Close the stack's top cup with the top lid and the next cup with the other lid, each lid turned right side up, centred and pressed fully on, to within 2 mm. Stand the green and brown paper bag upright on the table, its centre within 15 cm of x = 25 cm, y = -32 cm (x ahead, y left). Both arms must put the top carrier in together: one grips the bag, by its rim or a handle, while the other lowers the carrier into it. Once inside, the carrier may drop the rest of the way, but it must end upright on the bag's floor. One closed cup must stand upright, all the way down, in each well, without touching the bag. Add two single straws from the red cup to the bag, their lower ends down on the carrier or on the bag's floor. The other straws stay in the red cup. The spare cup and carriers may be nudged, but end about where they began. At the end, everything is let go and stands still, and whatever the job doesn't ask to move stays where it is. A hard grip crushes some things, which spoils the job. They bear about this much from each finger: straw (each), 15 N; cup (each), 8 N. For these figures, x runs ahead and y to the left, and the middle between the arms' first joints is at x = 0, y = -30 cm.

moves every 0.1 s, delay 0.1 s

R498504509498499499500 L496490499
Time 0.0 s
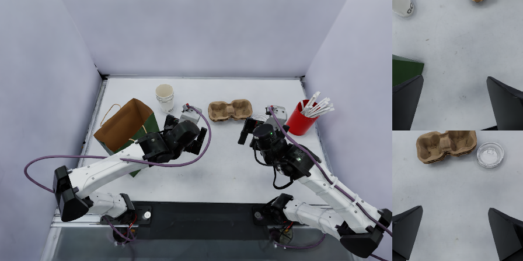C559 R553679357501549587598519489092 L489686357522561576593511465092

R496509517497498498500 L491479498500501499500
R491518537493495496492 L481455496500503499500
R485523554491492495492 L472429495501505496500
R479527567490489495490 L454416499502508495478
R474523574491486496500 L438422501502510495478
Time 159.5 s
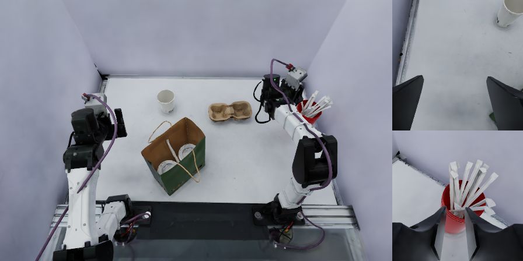C559 R607681402588518544547482414027 L420674363491551585599500511092

R515519504490499500500
R517522505488498500500
R513519505489497500500
R509515505491496501500
R503509505494496501500
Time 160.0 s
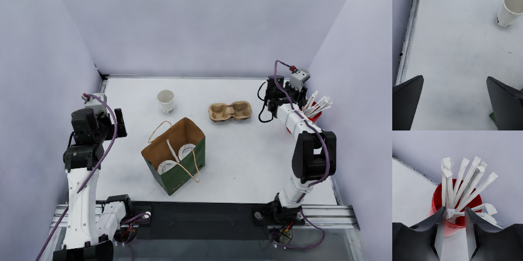C559 R614687402590521539544472414027 L420674363491551585599500511092

R500505504496496501500
R498503504497496501479
R498502504498496501479
R498502504498496501486
R498502504499497501500
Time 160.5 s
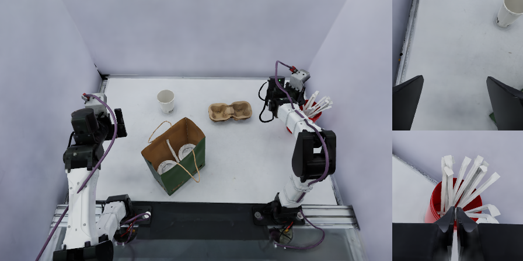C559 R614689402589522539545469416004 L420674363491551585599500511092

R498502503499497501500
R499501502
R498495502500499502500
R497489501501500504500
R497483500501500505500
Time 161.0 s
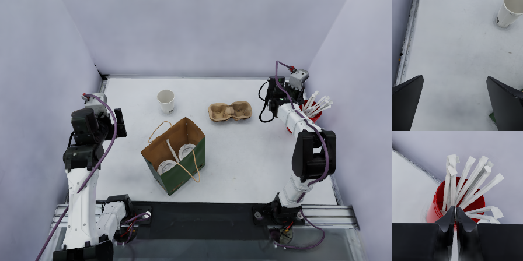C559 R614689403588524542548468418004 L420674363491551585599500511092

R496478500503501506500
R497485499502501505500
R498492497502502504500
R499497497502502502500
R500498497502502502500
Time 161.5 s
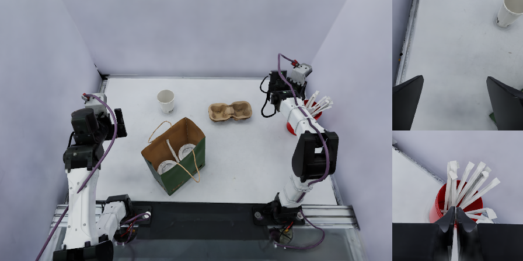C559 R613684404586528542550470419004 L420674363491551585599500511092

R500496499503502501500
R500496499503502501500
R500495500503501501500
R500496500
R500496500
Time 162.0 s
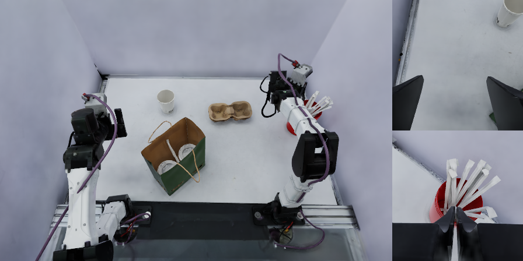C559 R613684403586529542550471418004 L420674363491551585599500511092

R500497500
R500497500
R500497500
R500498500
R499491500501500501500
R497484500501500503500
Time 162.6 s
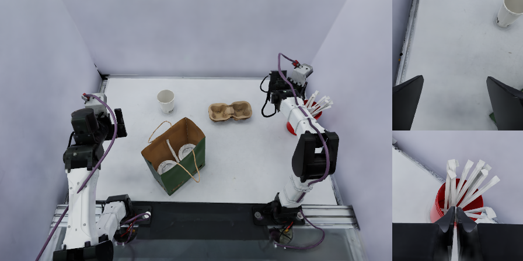C559 R613684404586529542549472418004 L420674363491551585599500511092

R496469500502500507500
R494460500501500511500
R494454498499499515500
R495456495496499517500
R491458488495497514500
